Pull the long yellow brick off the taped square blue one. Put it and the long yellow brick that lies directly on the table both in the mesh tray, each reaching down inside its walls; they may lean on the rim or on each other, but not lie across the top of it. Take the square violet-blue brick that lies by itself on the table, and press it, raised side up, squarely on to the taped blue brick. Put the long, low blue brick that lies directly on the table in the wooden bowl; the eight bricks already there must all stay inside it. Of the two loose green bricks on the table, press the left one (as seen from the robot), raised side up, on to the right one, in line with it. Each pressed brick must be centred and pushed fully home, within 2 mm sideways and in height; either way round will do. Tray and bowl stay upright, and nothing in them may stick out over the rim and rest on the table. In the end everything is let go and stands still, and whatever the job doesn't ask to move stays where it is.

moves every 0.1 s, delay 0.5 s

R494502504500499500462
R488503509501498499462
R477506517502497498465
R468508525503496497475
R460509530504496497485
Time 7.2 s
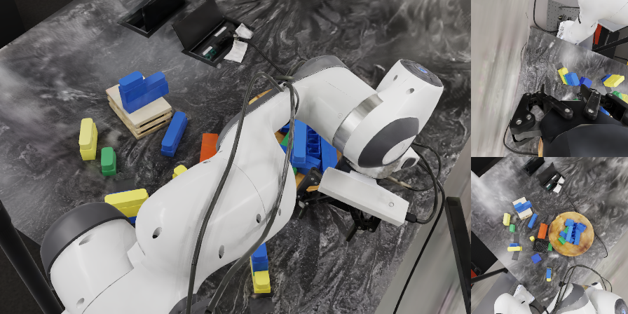C550 R538710383470594484409477535088e470633316

R456510531505497496494
R457509529505498497500
R457509528505498497500
R457509528505498497500
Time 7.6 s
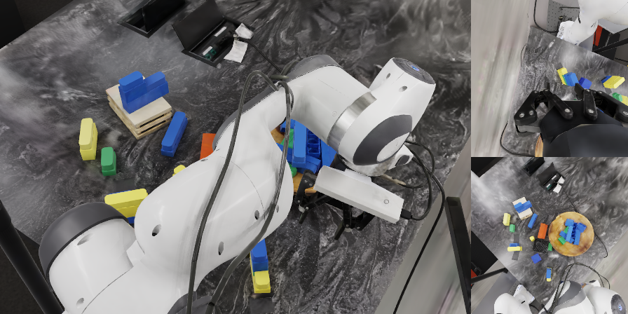C550 R536711385471594482408478533060e470633316

R457510529505499497500
R465508523504500498500
R465508523504499498500
R464507524504499499500
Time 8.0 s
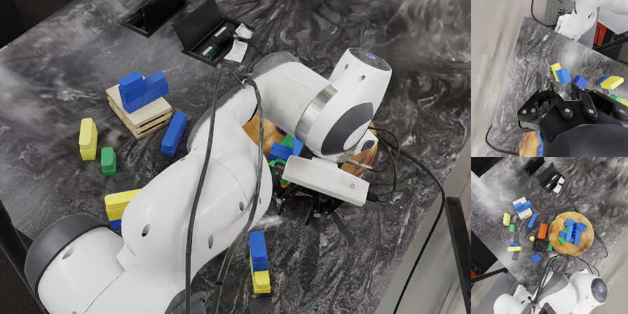C550 R525714394474595482406480527050e468634314

R460508528504499498500
R467506523504500499500
R466507523504499498500
R465508524504499499500
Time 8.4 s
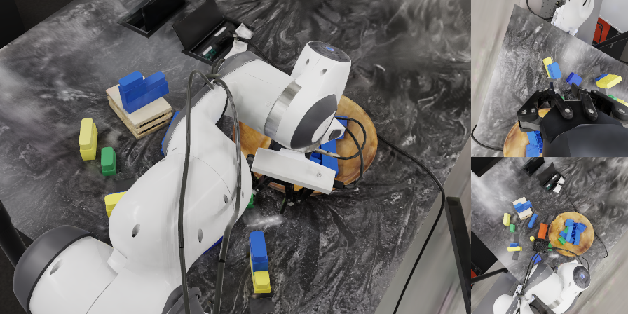C550 R514717402478596483405482524050e467634313

R461509528504499498500
R467507523503499499500
R466508524502499499500
R465509526502499499500
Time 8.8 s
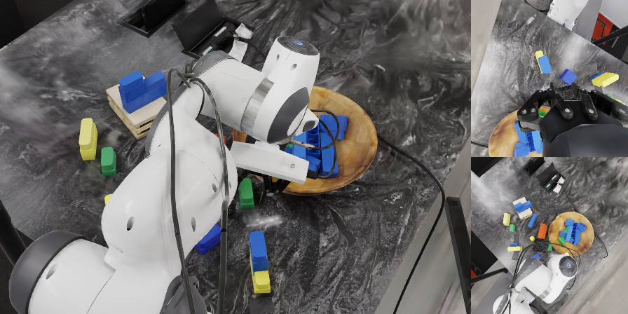C550 R505720409480597485404483521050e467634313

R462511530503499499500
R468509525
R467510526502499499500
R466510527
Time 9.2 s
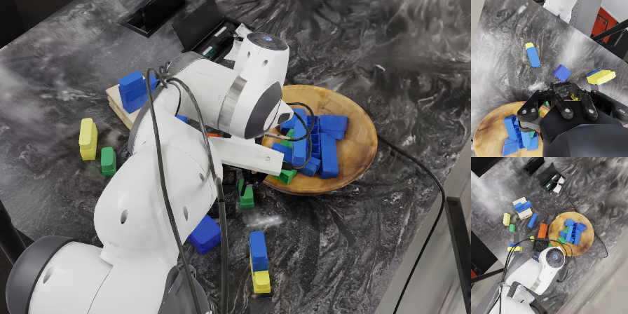C550 R495722416482597487403485517050e467634314

R461510531502499499500
R467508526
R466507528502499499500
R466506530502499500500
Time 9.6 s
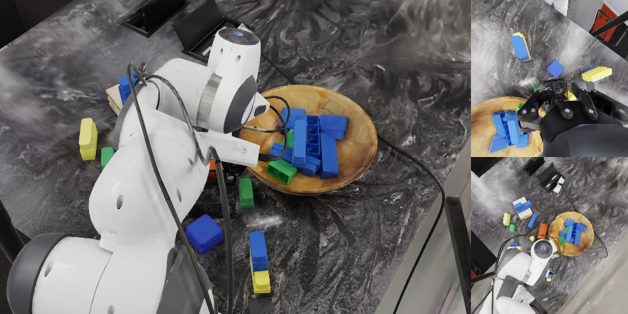C550 R486725423484598488402486514050e467633316

R462506534502498500500
R468505529
R466506530501499500500
R464507532501499500500
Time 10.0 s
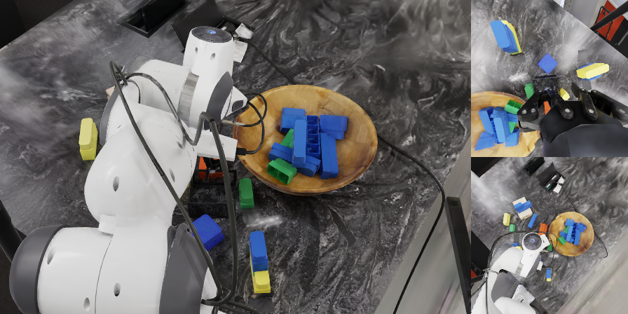C550 R476728429487599489401488512050e467632321

R460507535502499499500
R466505530
R465506530501499500500
R464506532501499500500
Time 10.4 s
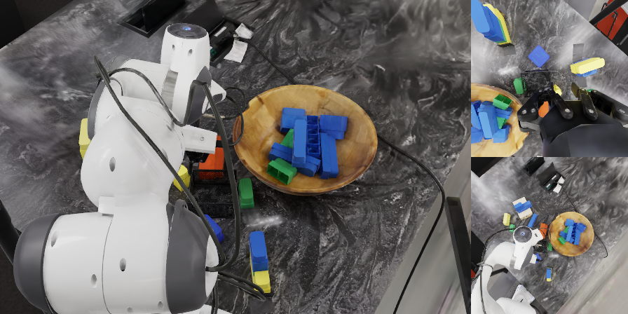C550 R467731436489599491401489508050e468632326

R461507535502498499500
R467506530
R467507530501498499500
R467508532501498498500
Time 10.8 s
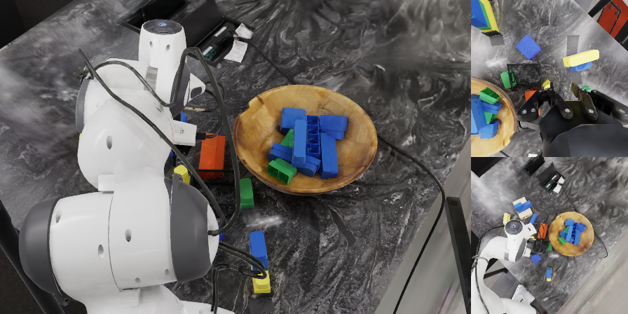C550 R458734443491599492401491506050e467631333

R464508535502498497500
R470507531502498497500
R469508531502498497500
R468508533502498497500
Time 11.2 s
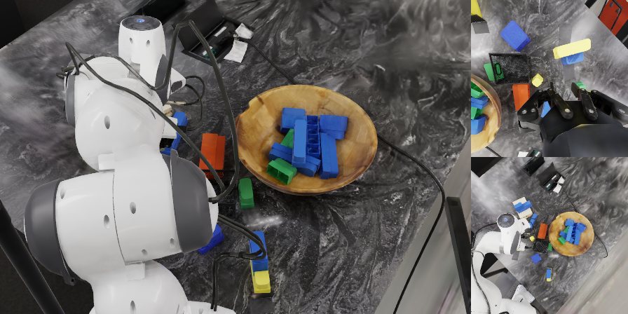C550 R447736450491599493400491503050e467631341

R464508536502498497500
R469506531501498498500
R468508532501498498500
R467508534502498498500
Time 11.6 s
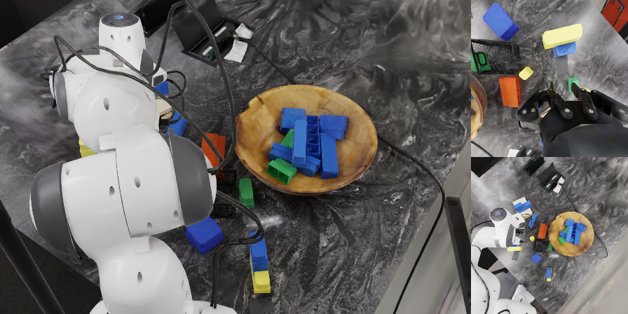C550 R438739456492600494400492500050e466632349

R463509537502498497500
R468507531502499498500
R467507531502498498500
R470507530502498498500
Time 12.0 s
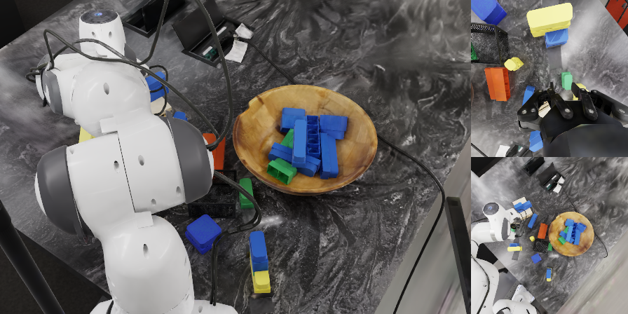C550 R429741463495600496400494497050e465634358

R472506530502498497500
R474505527502499498500
R481503521
R484502518
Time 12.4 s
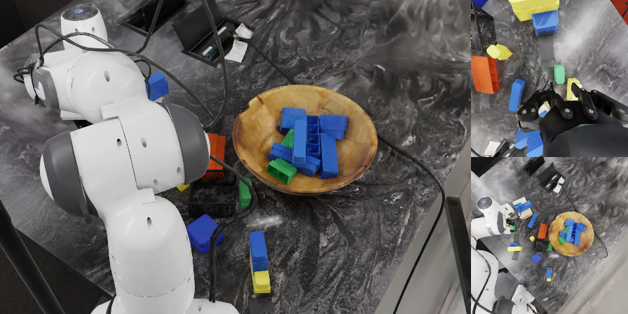C550 R420744470496600497400496494050e464637367

R487501516501500498500
R488500515
R489500513
R490500512
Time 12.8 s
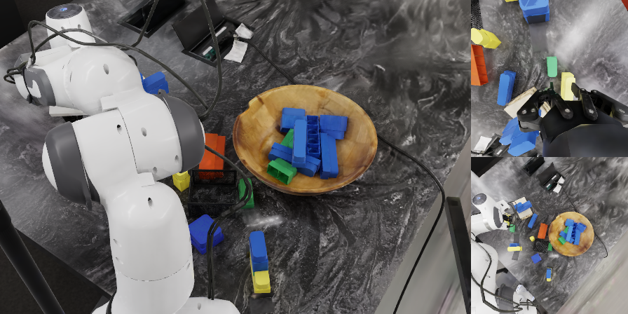C550 R412746476498600498400498492050e462640374

R491499511500500498500
R491499511
R492499509
R495498507
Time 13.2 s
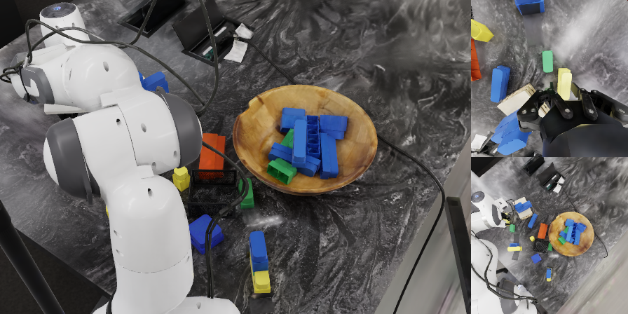C550 R409747480498600499400498491050e461643378

R498498505
R499497504
R500496503
R500496503
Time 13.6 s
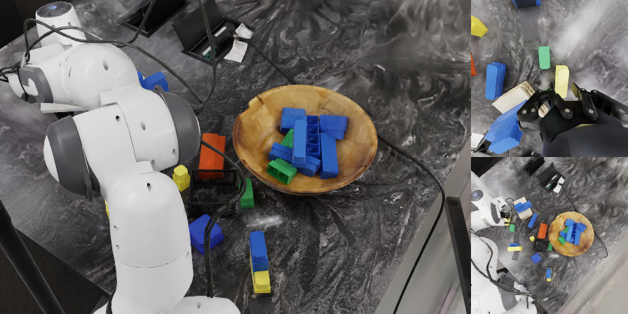C550 R406748482498600500400498490050e460644380

R500497502
R500498502
hold
hold
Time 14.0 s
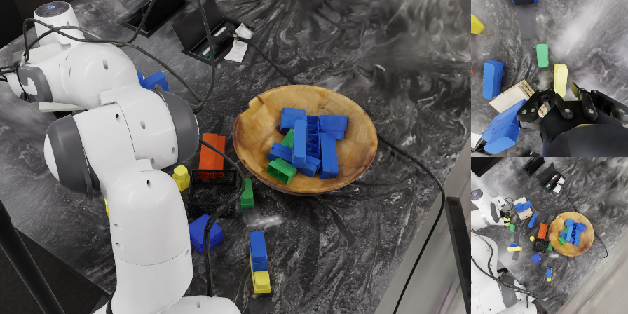C550 R405749483498600500400498490050e460645381

hold
hold
hold
hold
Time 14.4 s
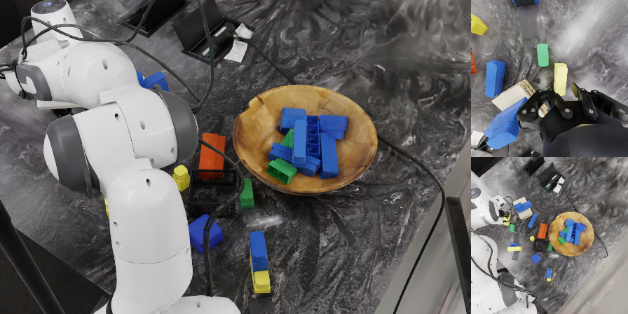C550 R405747484499600499400499491050e459645382

R498508500501499499500
R497516502
R496522502
R497525503
R498521502
R500516501
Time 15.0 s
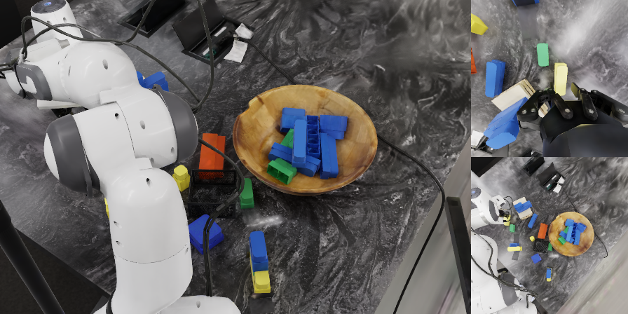C550 R405748484500600499400500491050e459646383

R501509500
R501504500
R501502500
hold
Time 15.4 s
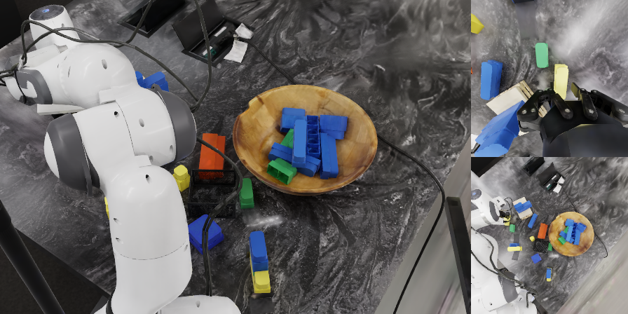C550 R404753483501600498401501490050e458647384

R501502500503500501460
R501502500502500501460
R501501498502500500460
R502500497501500500463
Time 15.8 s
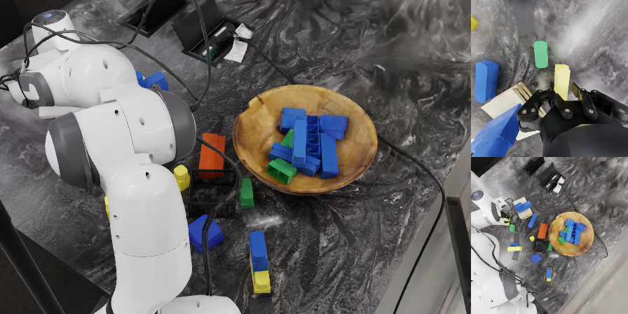C550 R404755484501600498401501490050e458648386

R501498497501500500472
R501499497501500500473
R501499497500500500473
R501499498
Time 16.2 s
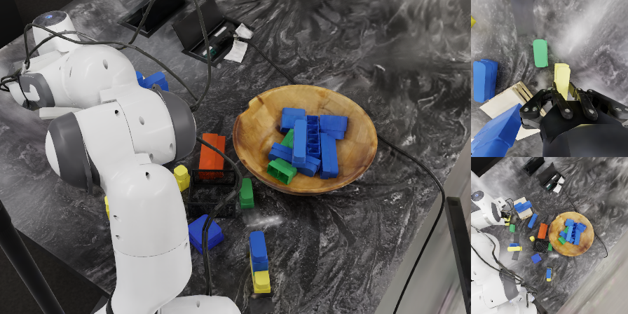C550 R404756484501600499400500490032e458648386

hold
hold
hold
R500492500
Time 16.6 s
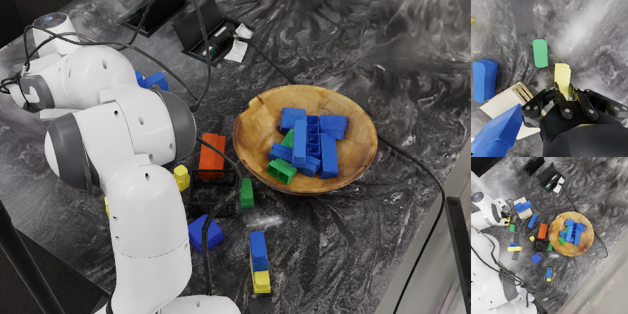C550 R404756484500600500401500490027e458648385

R500485500
R502472499500499500490
R504461497499497500490
R513451492498490500490
R520445489498483501490
R529446484497477501490
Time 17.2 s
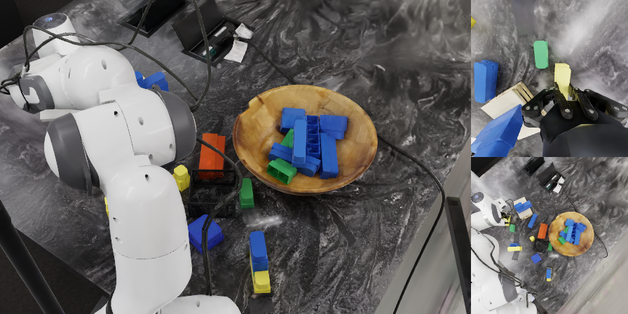C550 R404756484501600501401501490027e458647384

R536450480497474502490
R539461476496474502490
R539469473497475502490
R532478475497478502490
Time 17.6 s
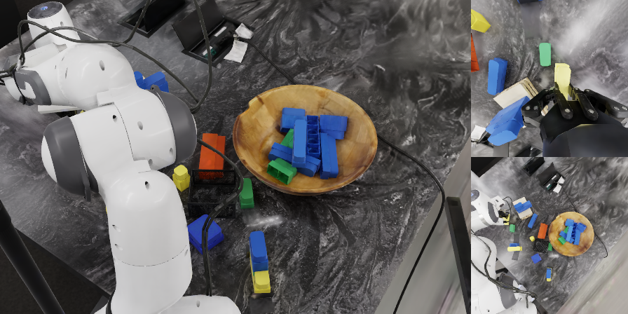C550 R407746483502600503401502486027e459644380

R532484474497479502490
R534487473497478502490
R532490476497480502490
R535491475497480502490
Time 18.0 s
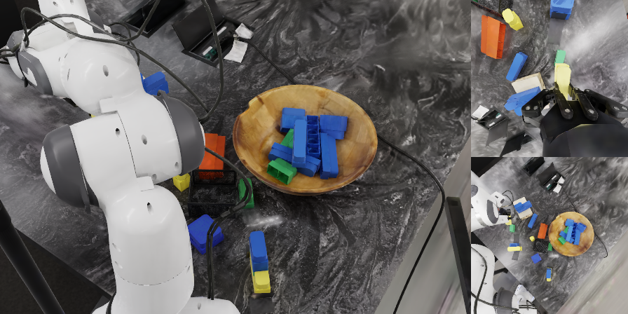C550 R417731480502600503406503465027e463639370

R537493475498479502490
R533494476498480502490
R535496476498480503490
R536498475498479503490
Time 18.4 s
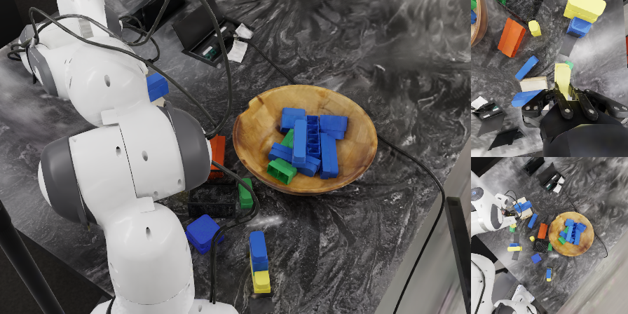C550 R428726475502600502415503448027e465635361

R532500478498480503490
R534502478499480503490
R535503478499479503490
R531503480500480503490
